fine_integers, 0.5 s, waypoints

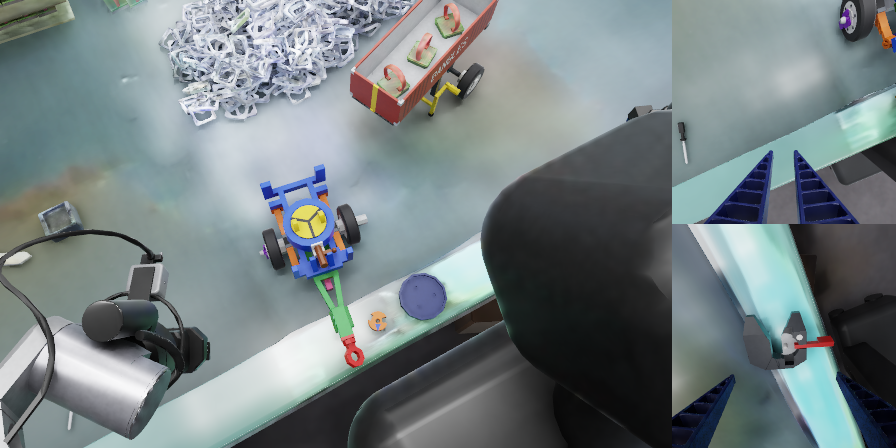R 203 -506 90, 0 0 -100, -93 38 -1, 103. L 283 300 172, 23 -11 -97, -42 -91 0, 23. Camera 92 151 918, 31 -17 -94, -48 -88 0
20321,-50605,8986,-17543,26046,-91,10285,28287,30041,17194,29848,-6650,3930,2267

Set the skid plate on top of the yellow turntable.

20357,-51466,8994,-17433,26103,-70,10324,28295,30054,17186,29843,-6653,3919,2270
